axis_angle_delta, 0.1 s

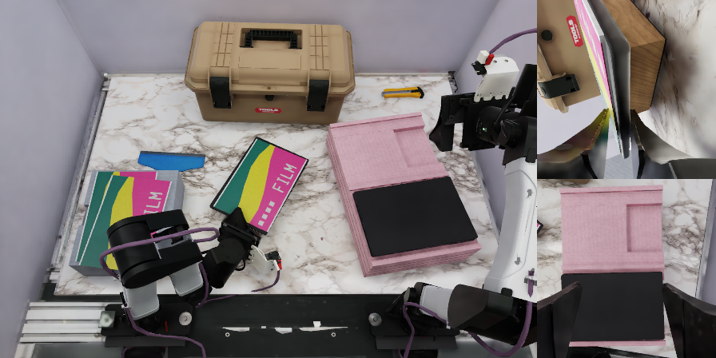R 303 -346 334, 75 12 -65, 15 -99 -1, 85. L 247 98 49, 84 -42 -33, -29 17 -94, 19. Camera -156 25 960, 49 0 -87, 0 -100 0

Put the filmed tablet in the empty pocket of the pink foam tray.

right rotation: 0.31 -0.37 -0.88 0.1; gripper: 8.5
left position: 0.4 -0.7 5.1; rotation: -0.54 -0.83 -0.11 9.2; gripper: 0.0
